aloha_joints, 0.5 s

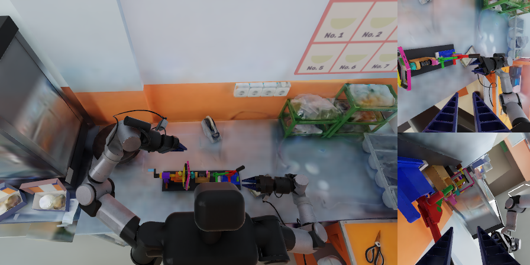R joints -4 -53 0 -80 -137 87 20, 293 -219 152, 11 98 -19, -83 20 52, 34. L joints -78 74 -25 -99 122 84 39, 373 88 418, 16 -71 -69, -13 -71 70, 21. Camera -100 49 1320, 53 -3 -85, -5 -100 1
[-1.368, 1.299, -0.430, -1.724, 2.125, 1.460, 0.673, 0.20, -0.074, -0.924, 0.005, -1.398, -2.392, 1.523, 0.346, 0.33]

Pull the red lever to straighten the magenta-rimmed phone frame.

[-1.368, 1.299, -0.430, -1.724, 2.125, 1.460, 0.673, 0.21, -0.486, -1.030, 0.059, -1.086, -2.299, 1.746, 0.009, 0.33]
